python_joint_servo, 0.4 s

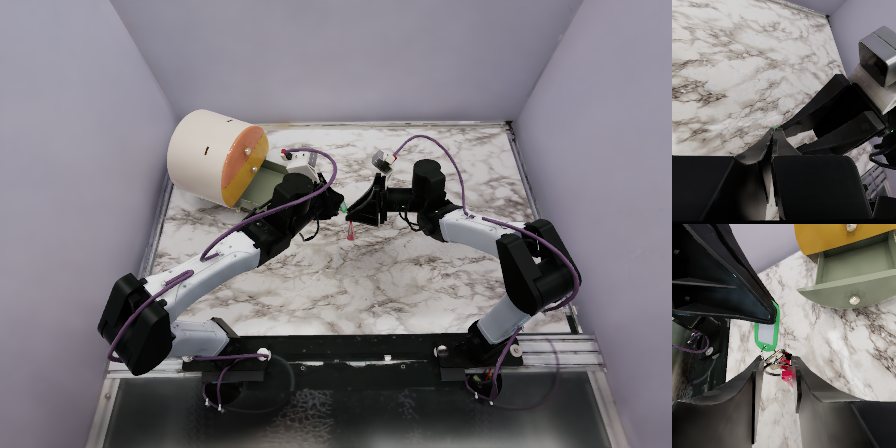R joints 26 94 49 32 -57 14, 299 -1 195, 13 98 -12, 90 -16 -41, 30. L joints -43 74 52 1 -10 -38, 311 34 241, 80 -50 -34, -27 -80 54, 2. Camera -173 44 954, 50 -1 -87, -2 -100 0
right.servo_j([0.446, 1.634, 0.850, 0.567, -0.989, 0.239])
right.gripper.move(0.030)
left.servo_j([-0.753, 1.286, 0.913, 0.016, -0.170, -0.672])
left.gripper.move(0.002)

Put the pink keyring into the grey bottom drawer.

right.servo_j([0.520, 1.479, 0.839, 0.343, -0.749, 0.028])
right.gripper.move(0.017)
left.servo_j([-0.632, 1.253, 0.669, 0.423, 0.023, -0.918])
left.gripper.move(0.000)
